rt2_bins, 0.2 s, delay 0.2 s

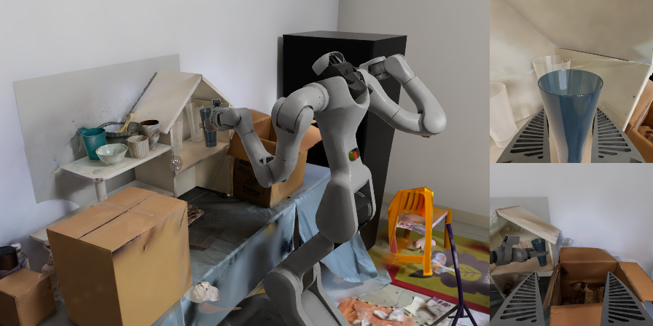R 263 -324 565, 93 3 -37, 2 -100 -2, 118. L 650 -120 392, 76 -56 -33, -58 -81 5, 84. Camera -683 1458 956, 55 -76 -34, -81 -58 0

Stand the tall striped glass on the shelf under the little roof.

0 128 128 128 128 128 128 3 128 128 128 128 128 128 87
